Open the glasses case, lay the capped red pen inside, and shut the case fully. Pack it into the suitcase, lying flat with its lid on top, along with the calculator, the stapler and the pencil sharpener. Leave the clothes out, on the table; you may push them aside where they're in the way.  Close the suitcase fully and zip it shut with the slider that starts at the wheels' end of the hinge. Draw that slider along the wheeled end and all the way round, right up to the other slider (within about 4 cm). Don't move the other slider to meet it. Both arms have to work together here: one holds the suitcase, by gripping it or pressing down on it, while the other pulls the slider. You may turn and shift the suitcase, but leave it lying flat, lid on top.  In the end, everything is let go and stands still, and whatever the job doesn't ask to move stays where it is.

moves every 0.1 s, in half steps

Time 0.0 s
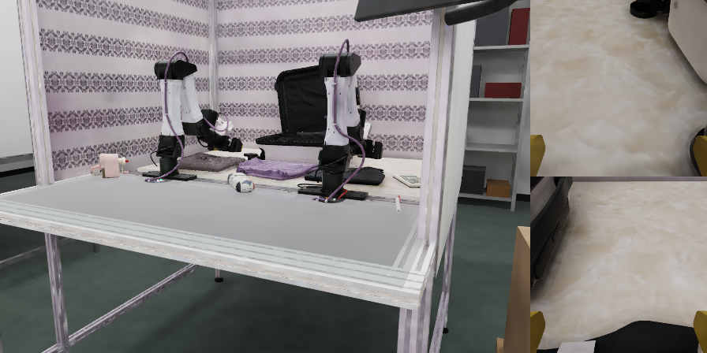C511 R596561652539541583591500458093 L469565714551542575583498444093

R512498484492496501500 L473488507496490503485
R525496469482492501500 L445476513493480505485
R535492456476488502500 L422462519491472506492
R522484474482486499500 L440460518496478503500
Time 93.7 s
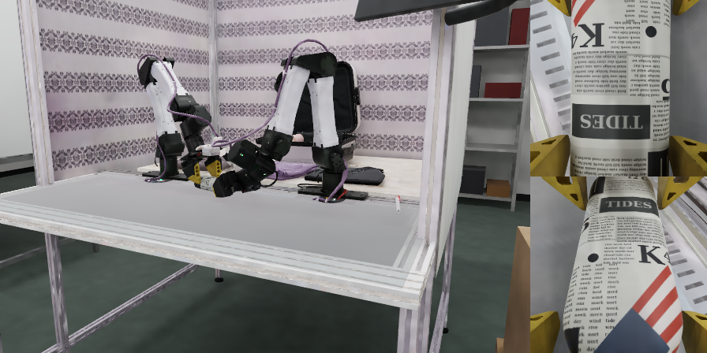C511 R475576568438550560569499573074 L459572583533589469431500427060

hold
hold
R500500502500502498495
R500500502500502498495
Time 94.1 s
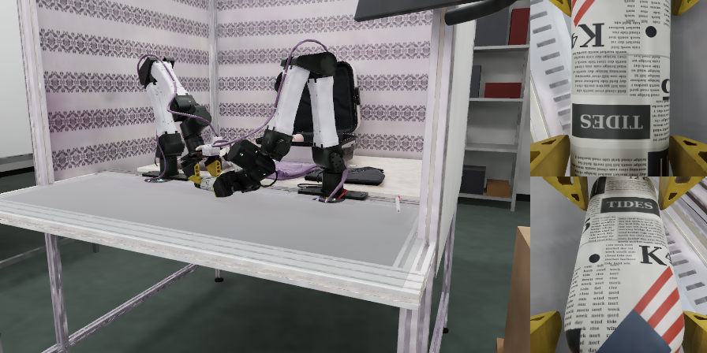C511 R474576568438550560569499573071 L459572583533589469431500427060

R500500502500502500495
R502500500500500500495
R502500500500500498495
R502500500500500498495
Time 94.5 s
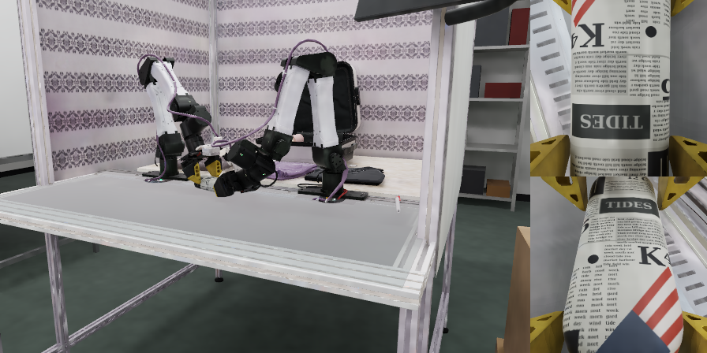C511 R475576568438550560569499572064 L459572583533589469431500427060

R500500500500500500495
R500500498500500498495
R500500498500500498495
R500500498500500498495
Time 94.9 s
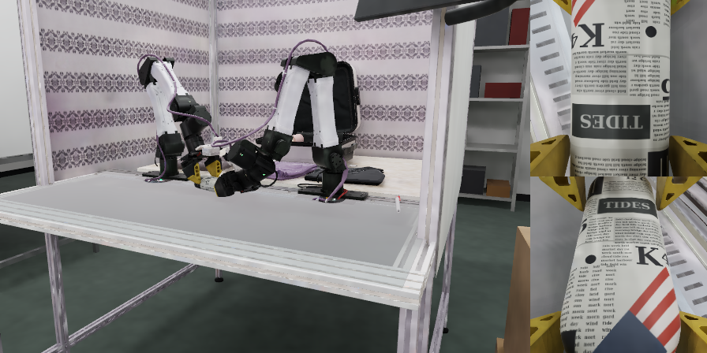C511 R475576568438550560569499572062 L459572583533589469431500428060

R498498498500500500495
R498498498500500500508
hold
hold
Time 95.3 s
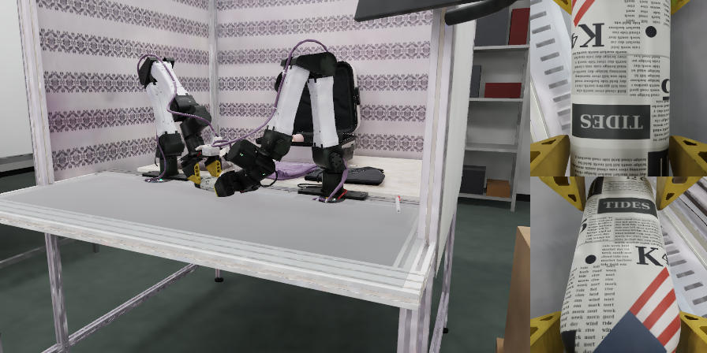C511 R475576568438550560569499572062 L459572583533589469431500428060

hold
hold
L500496500491500510500
L500492502483500517500
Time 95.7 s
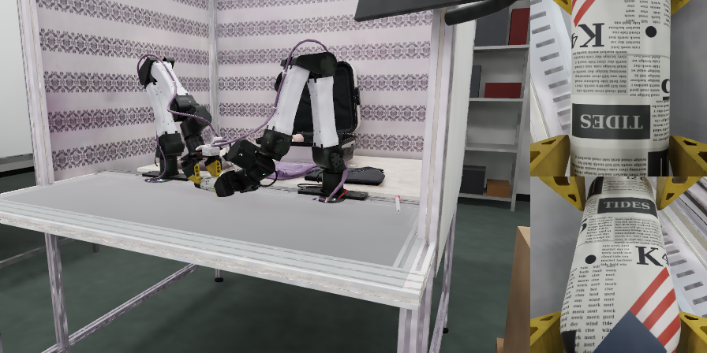C511 R475576568438551560569499572062 L459572583533589469431500428060

L500490500474500525500
L500486500468500530500
L498486498465500532500
L498486498465500532500
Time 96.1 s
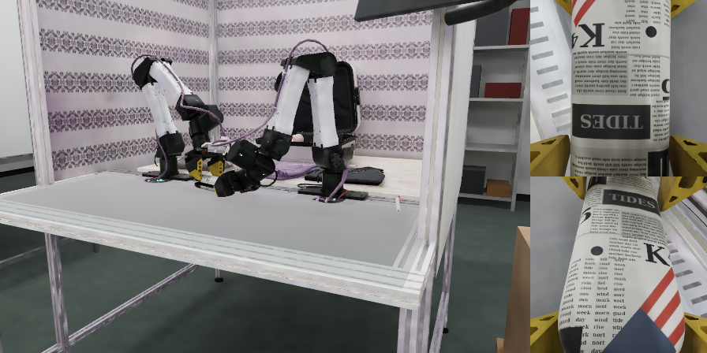C511 R475576568439551561570499571062 L459571583520587455432479430060

L498486498467500532500
L498486498467500534500
L498486498467500534500
R500500498500498500508 L500486498467500536500
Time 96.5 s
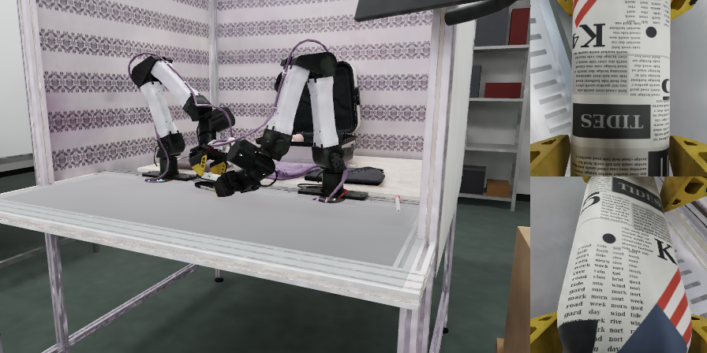C511 R475576568439551561570499571063 L460570584509581443436460434060

L500486498467500534500
L500488500467500534500
L502486500467498534500
R500500498500498500508 L502488500467498536500
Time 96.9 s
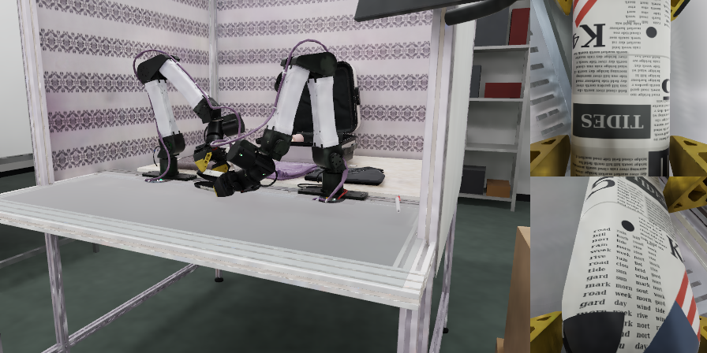C511 R475576568439551561570499571065 L460568584496570429445439443060

L502488502467498536500
R500500498500498500508 L504490501467498536500
L505490503469498533500
R500500500502498500508 L507490505469498533500
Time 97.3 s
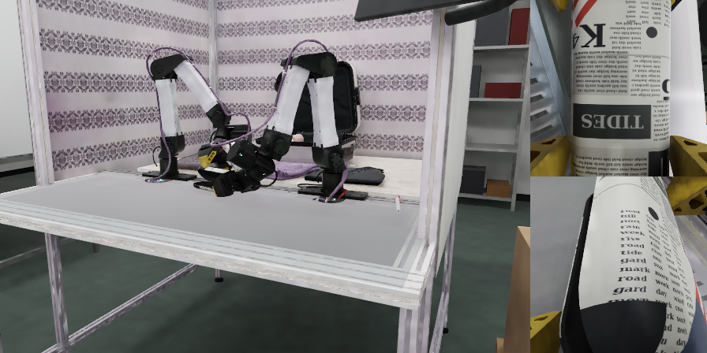C511 R475576568438551560570499572068 L461566585485555418457422455060

L509492505469498533500
R500500502502498500508 L511492506469498532500
L509494505479498522500
R502502502502500498508 L509496503490498514500
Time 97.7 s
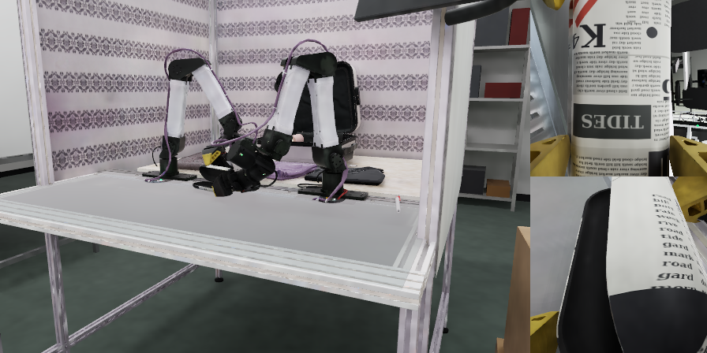C511 R474576568438550560570501572071 L461566585479541411467412467060

R502502502 L506498501495496509500
R502502502 L508498501497496509500
R502502502 L506498501497496509500
L506498501497496507500
L506498501497496507500
L506498501497496509500
L506498501497496509500
L506498501497496507500
L506498501497496507500
L506498501497496509500
L506498501497496509500
R513492490502498498514 L506498501497496507500
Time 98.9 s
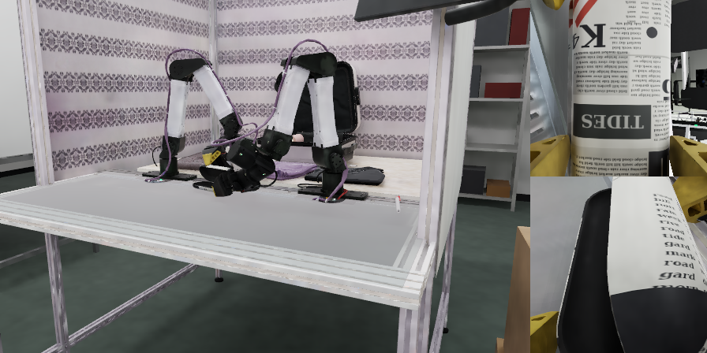C511 R474576568438551560569499572073 L461566585478541411468411467060

R525482478502498498514 L508498501497496507500
R548452458498502502509 L508496501499496506500
R567426436493504507500 L506494499
R561404451479508506500 L506494499
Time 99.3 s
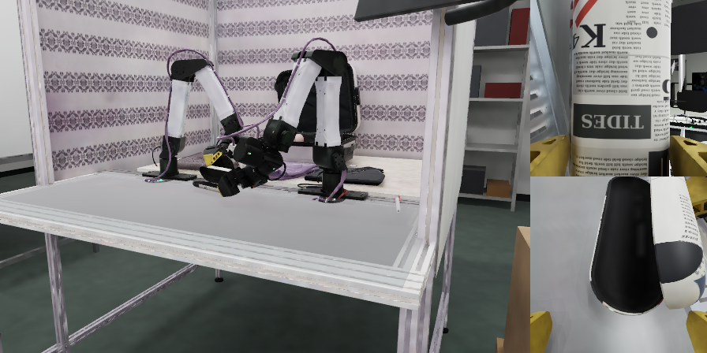C511 R480570558437554555561491578084 L462566585478540411471410467060

R551400479467512499500 L504494499
R548410508460510490500 L504494499
R549426512455502483500 L502494500
R552446534458502481500 L502494500
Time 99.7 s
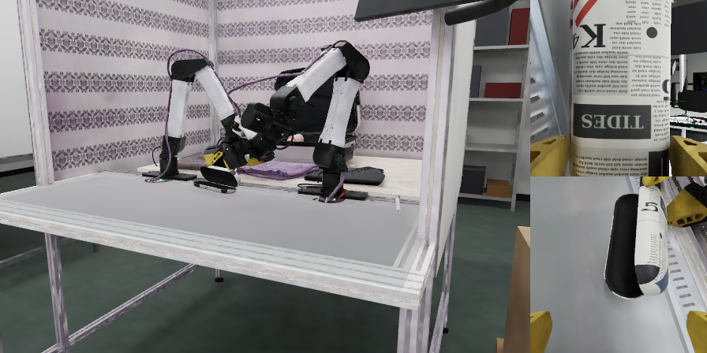C511 R486554557439566545560502580084 L462566586479541411470411466060

R553458548463504482500 L500494500
R546472547469506485500 L500494498
R543490552476512490500 L498494498
R537502555481518493500 L498494498
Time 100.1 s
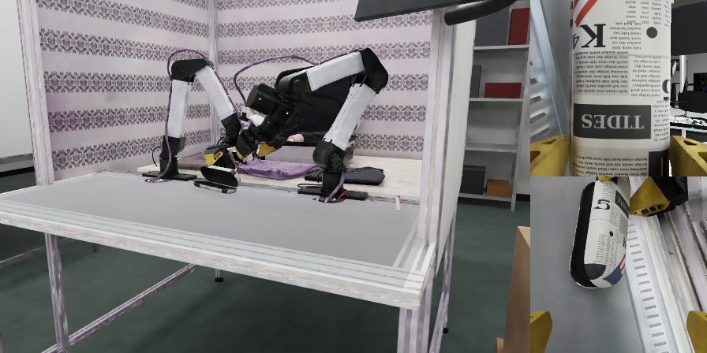C511 R494550567449577539563502578084 L462566586479541411471411466060

R537506565483526497500 L498494498
R526508546486522502500 L500496498
R531514543488524504500 L500496498
R540520548488530504500 L500496498
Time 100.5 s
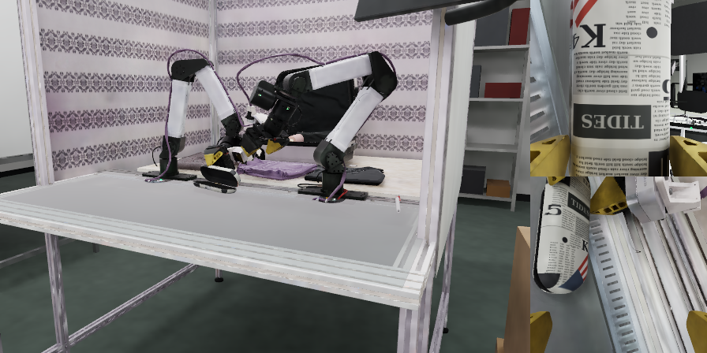C511 R499550576456580541569501572084 L462566586478541411471410466060

R551522561488538502500 L500496498
R555520564488544504500 L500496498
R555518564489548506500 L500496498
R540516544489540508500
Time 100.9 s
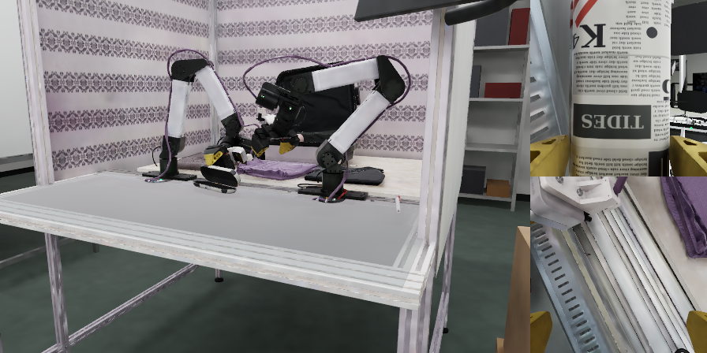C511 R509551588468583547582499557084 L462566586478541411471410466060

R538516544491542510500 L500496498
R538516546491548510500
R544516560492558511500
R544514560494560511500
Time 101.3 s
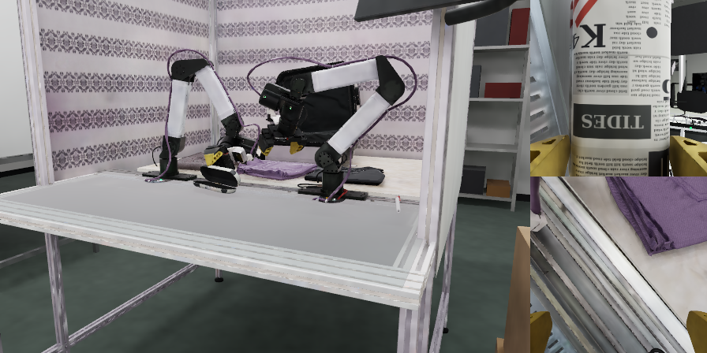C511 R516552596480584550592499539084 L462566586478540411472410466060

R544512556494560513500
R543512554494560513500
R545508549496562515500
R546508547498562514500
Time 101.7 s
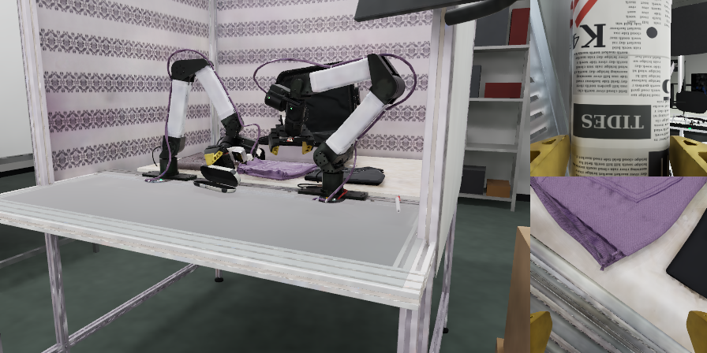C511 R526554605495586551599497514084 L462566586479540411472410467060

R548504543501564518500
R550500542501566520500
R553498538503568520500
R555498536505568517500
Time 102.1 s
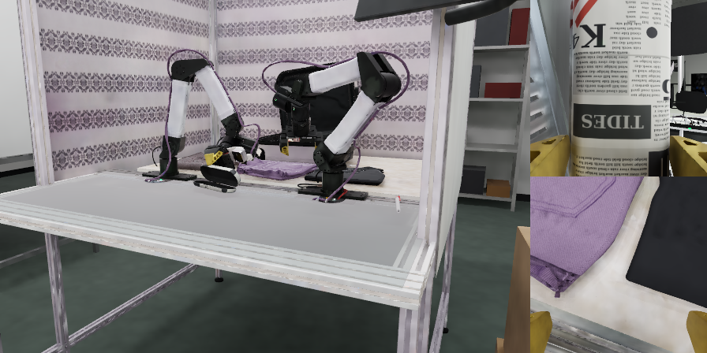C511 R536555610510587549599496487084 L462566586479540411472410467060

R554496532507566519500
R556492533509568519500
R557490529511568518500
R557490527511568516500
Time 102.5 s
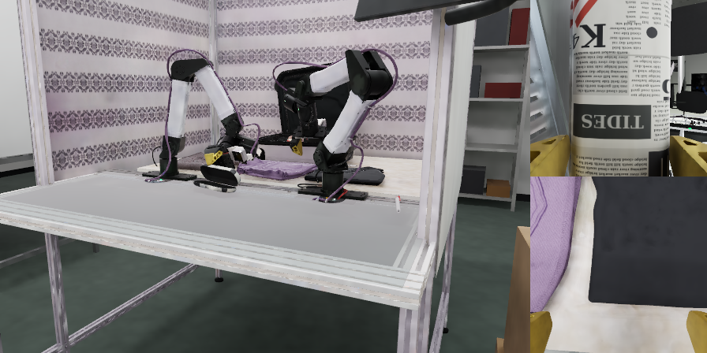C511 R547556613522588542592496461084 L462566585479540411471410467060

R560492522513568516500
R562494518512568514500
R563494512514568514500
R562492510516568512500
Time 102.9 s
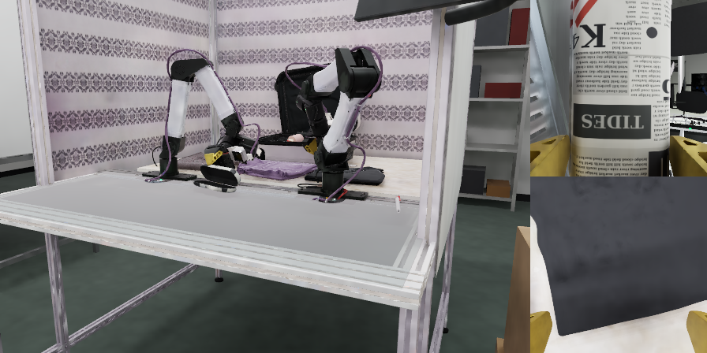C511 R559556613532589533578495437084 L462566585479540411471410467060

R564492506516570512500
R565492503516570510500
R566492497518570509500
R566494493517568507500
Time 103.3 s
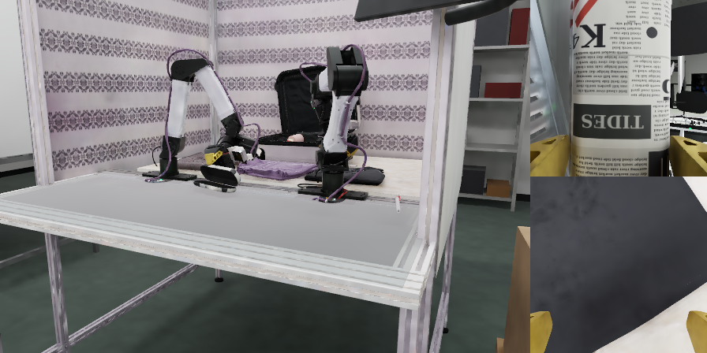C511 R570556611540589523557496418084 L462566585479540411471410467060

R565494487517568505500
R564494485517568505500
R562494482517568503500
R563494479519570503500
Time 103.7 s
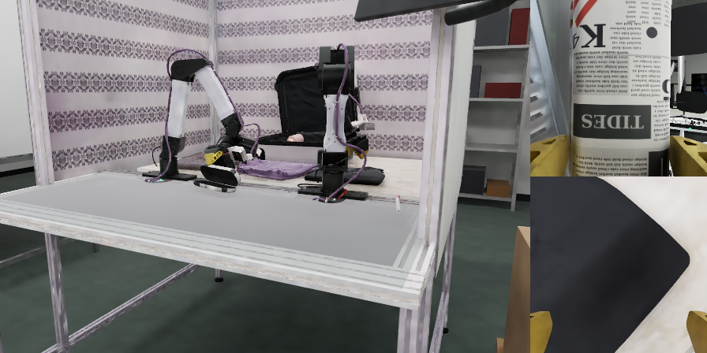C511 R581557606543589510532495405084 L462566585479540411471410467060

R559494474518568501500
R558494470518570499500
R555494467516568499500
R555494463516570497500
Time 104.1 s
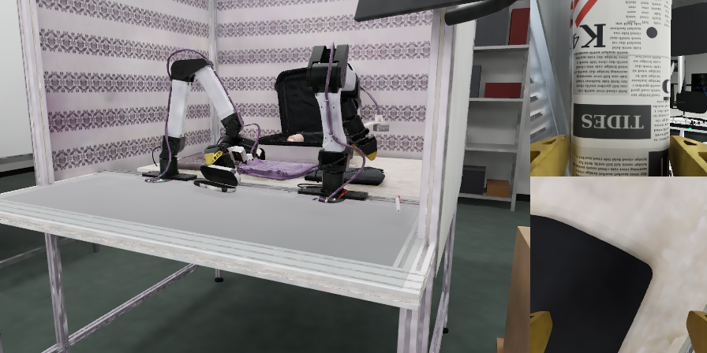C511 R590557599544590498505495400084 L462566585479540411471410467060

R552494459516570497500
R549496455515568495500
R547496452515570493500
R542496450515568493500
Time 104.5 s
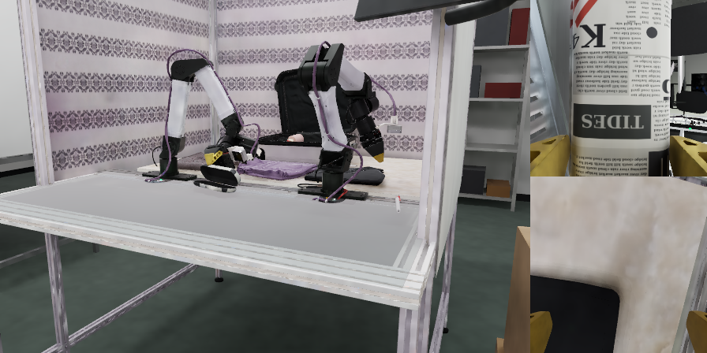C511 R596557591541590487480495402084 L462566585479540411471410467060

R540496449515570491500
R538496445513570492500
R533496444513570492500
R529496441513568490500
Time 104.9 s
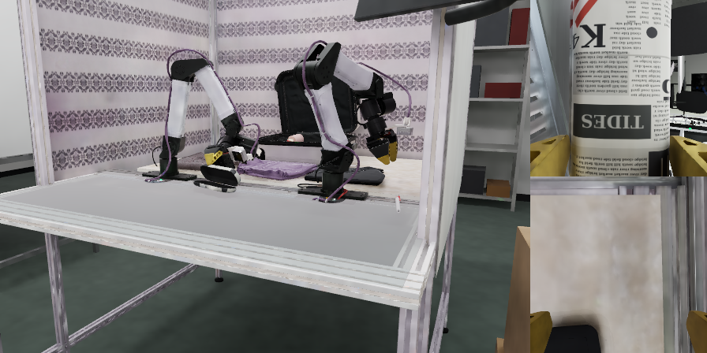C511 R601557581535590476454494411084 L462566585479540411471410467060

R524496439510568488500
R522496438510568488500
R518496436508570489500
R516496435508570489500
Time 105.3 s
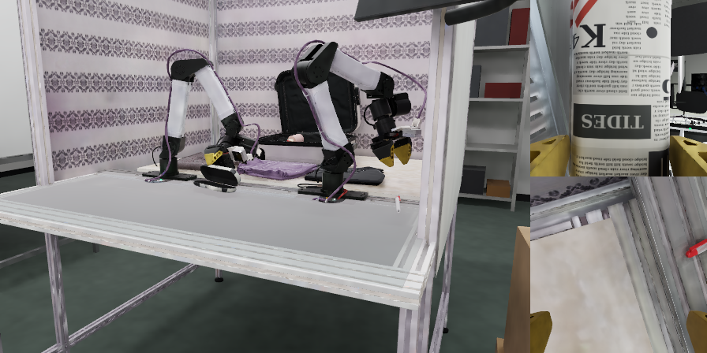C511 R604557568526591467429494430084 L462566585479540411471410467060

R509496434508570487500
R505498432506570487500
R501498433506568487500
R499498433504568487500
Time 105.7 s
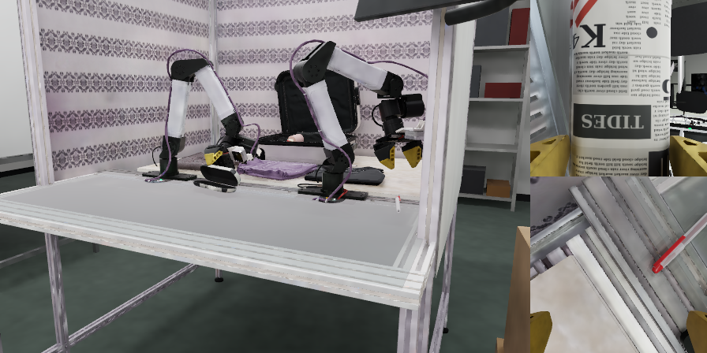C511 R604557556515591461412494452084 L462566586479540411472410467060

R495498434504570487500
R492498437502570486500
R485498436502570486500
R479500437502570486500
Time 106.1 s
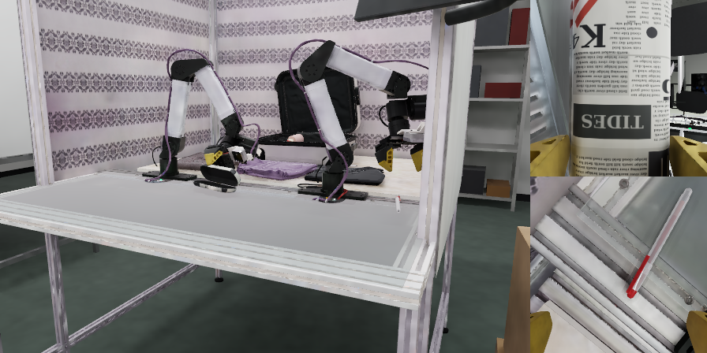C511 R601557545504591458403494478084 L462566586479540411472410467060

R477506437500568486500
R479512445500564488500
R487512460498552488500
R493518469498546486500
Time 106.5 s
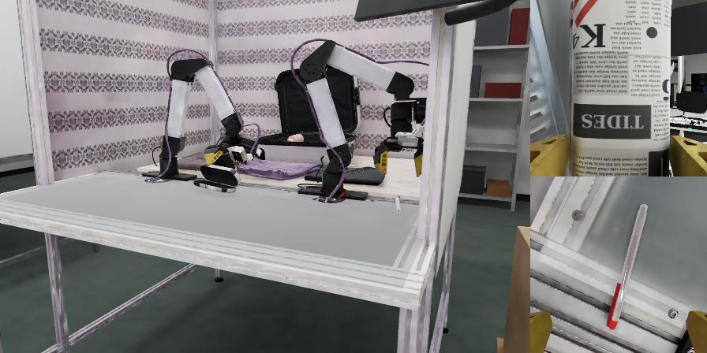C511 R596559537493591459400492500084 L462566586479540411472410467060

R498520474495540485500
R500522474495538483500
R500526478495536485500
R499528482495534485500
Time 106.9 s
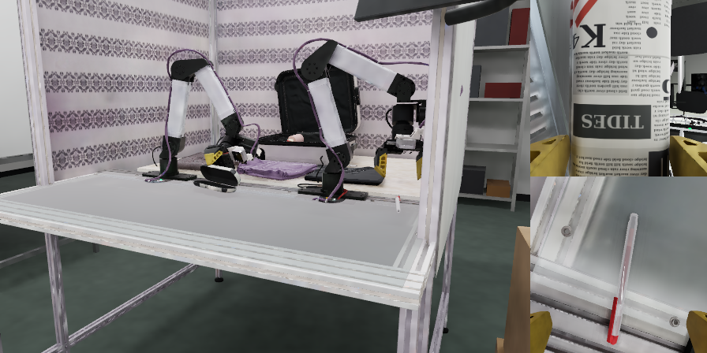C511 R595560534490591460401493509084 L462566586479540411472410467060

R497528484496532487500
R497526484496532487500
R497526482496532487500
R498526486496530487500
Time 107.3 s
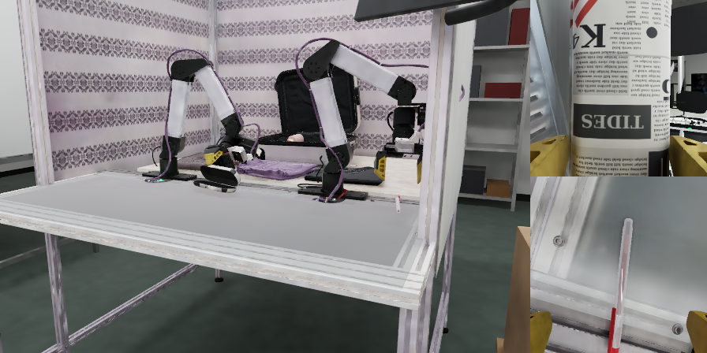C511 R594562532488591460401493515084 L462566586479540411472410467060

R500522490496526487500
R503518493496524487500
R503516495496522487500
R501516496496522487500
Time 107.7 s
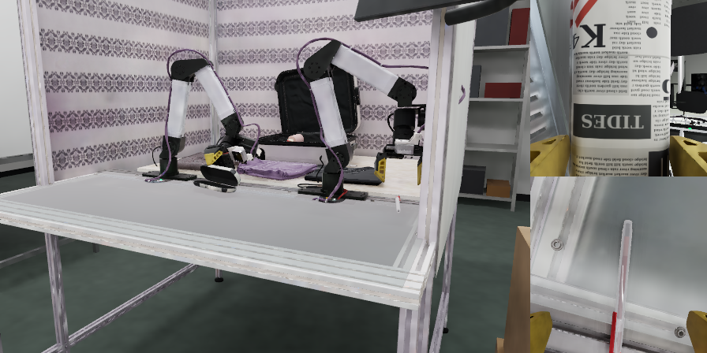C511 R594563531488591460402494516084 L462566586479540411472410467060

R499516496496522487500
R501510496496520488500
R504504497496518490500
R504500497497514492500
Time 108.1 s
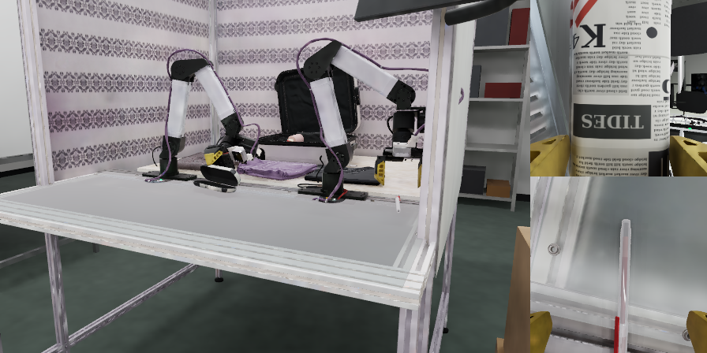C511 R594564531489591460403498522084 L462566586479540411472410467060

R502500500497510494500
hold
hold
hold
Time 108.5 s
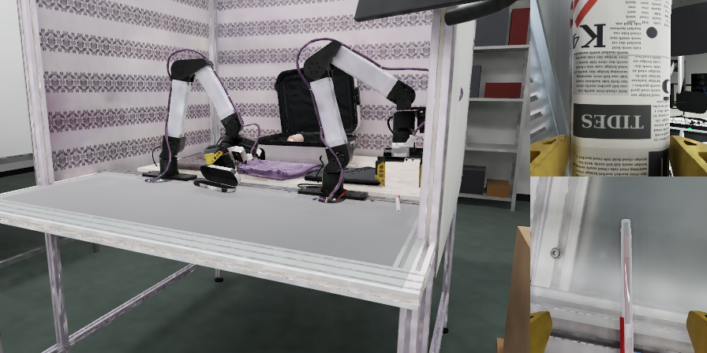C511 R595564531489591460404500527084 L462566586479540411472410467060

hold
hold
R488508490500496502460
R481516481498494502460
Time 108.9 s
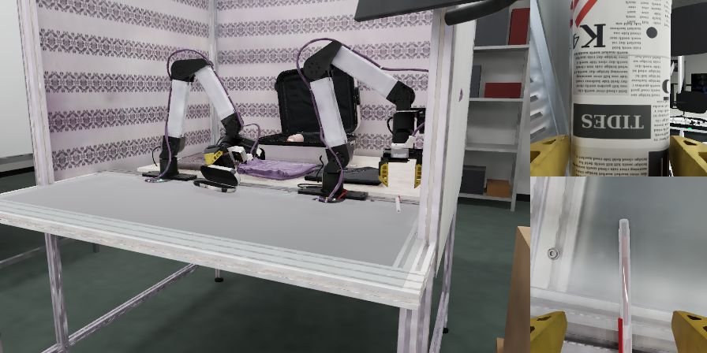C511 R594566530488591460404499527055 L462566586479540411472410467060

R483528483498494502472
R498530486498492498491
R509528490497492496495
R513526490497494496500
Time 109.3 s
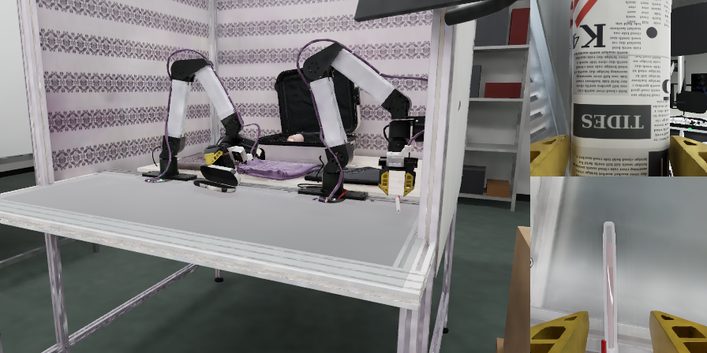C511 R591570529487591460404498527037 L462566586479540411472410467060

R511524490498494498500
R509516492
R507514493
R507514493
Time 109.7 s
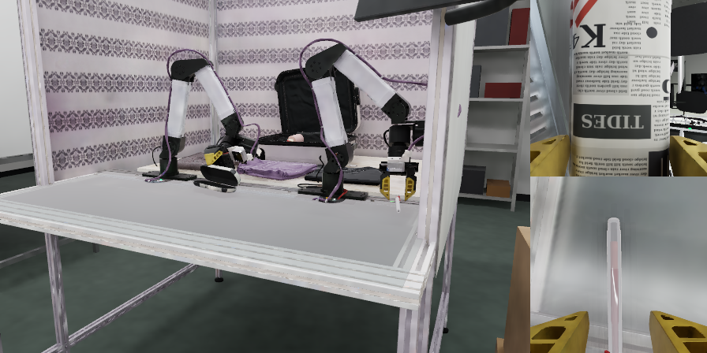C511 R592574529489591460403500526037 L462566586479540411472410467060

R503518493
R503518495
R503516495
R505510493
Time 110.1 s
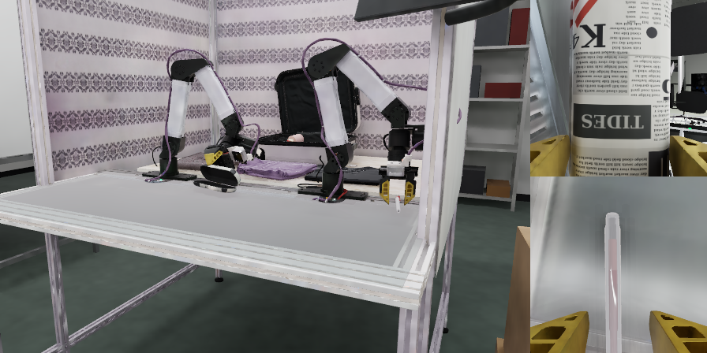C511 R592576529489591460403499526037 L462566586479540411472410467060

R505506493
R503502495
R501502496
R499502496
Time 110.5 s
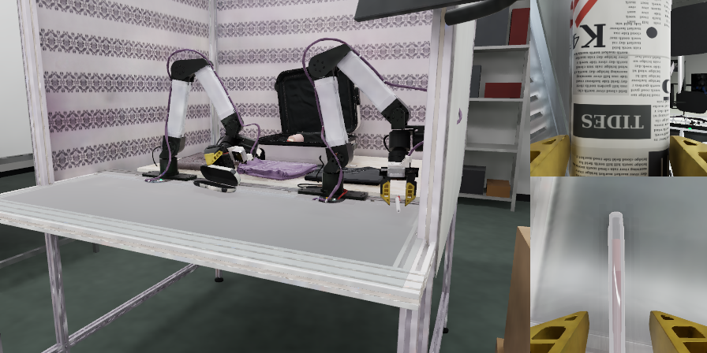C511 R592577529489591460403500526037 L462566586479540411472410467060

R499502496
hold
hold
hold
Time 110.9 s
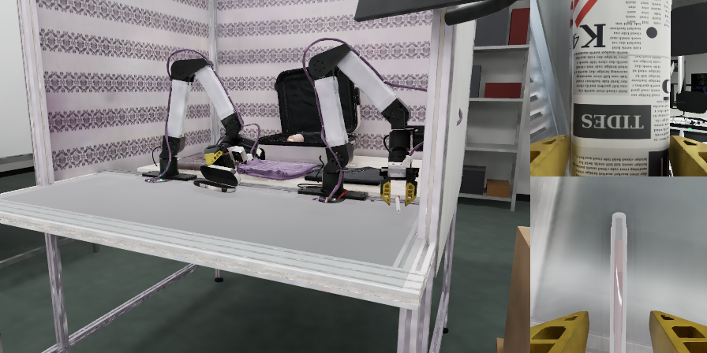C511 R592577529490591459403500524037 L462566586479540411472410467060

R500500498500500500470
R500500498500502500470
R500502500500502500486
hold
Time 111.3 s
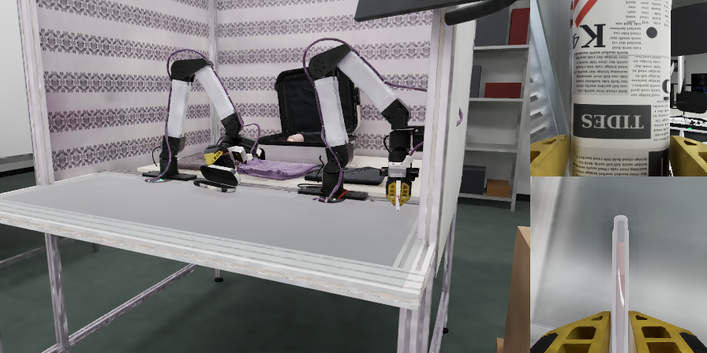C511 R592577528489591459403499524009 L462566586479540411472410467060

hold
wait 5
R504458513500490500500
R509416527500480500500
R522408545500466500500
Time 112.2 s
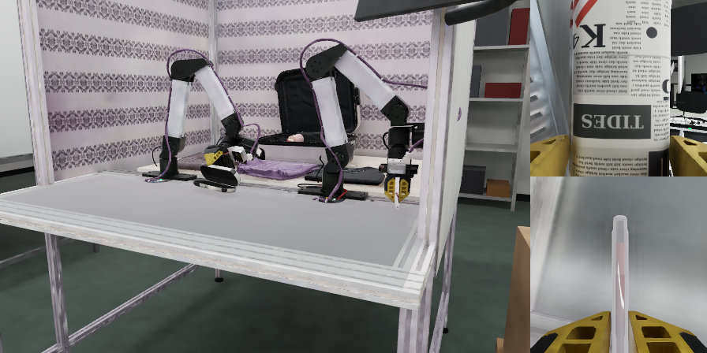C511 R593572530491591458402500520009 L462566586479540411472410467060

R538414557498454498500
R531446566501448504500
R524464569499448506500
R525466567498448502500
